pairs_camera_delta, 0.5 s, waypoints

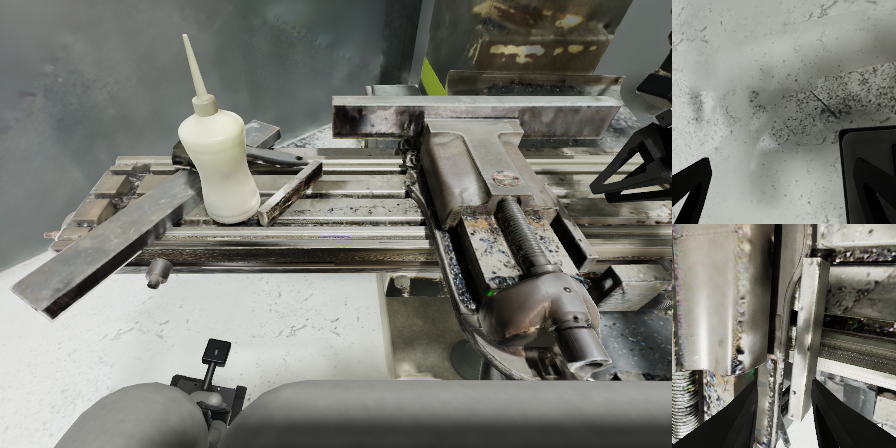R 344 -43 417, -50 42 76, 87 27 42, 34. L -251 342 670, -17 26 95, 97 23 10, 89. Base. Camera 362, 1 -69 -72

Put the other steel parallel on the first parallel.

R: position x=+13 y=+6 z=+2 rotation rx=-0.4 ry=+2.3 rz=+3.8 grip=+2 | L: position x=+0 y=+0 z=+0 rotation rx=-0.1 ry=+0.0 rz=+0.0
